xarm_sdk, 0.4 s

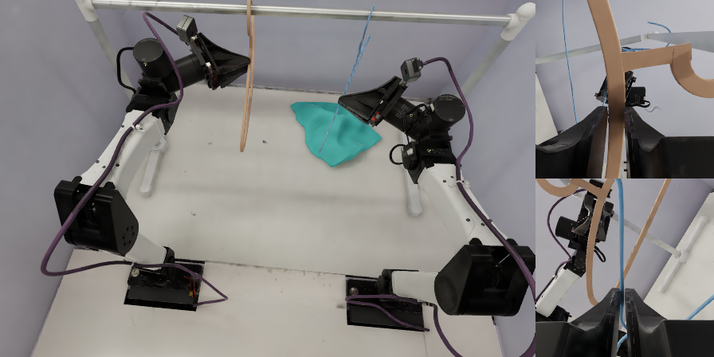R 357 -119 383, 52 84 12, 49 -18 -85, 3. L 402 114 422, 54 -84 9, -19 -2 98, 14. Camera -105 25 856, 46 2 -89, 9 -100 2
right.set_servo_cartesian([357.2, -119.5, 383.4, -82.2, -30.3, -35.7])
right.set_gripper_position(33)
left.set_servo_cartesian([401.6, 114.0, 422.3, 84.9, -9.6, 33.7])
left.set_gripper_position(134)

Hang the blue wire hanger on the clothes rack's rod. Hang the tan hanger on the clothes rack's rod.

right.set_servo_cartesian([357.3, -119.5, 383.4, -82.2, -30.3, -35.7])
right.set_gripper_position(0)
left.set_servo_cartesian([401.9, 114.1, 421.3, 85.4, -8.7, 33.6])
left.set_gripper_position(0)
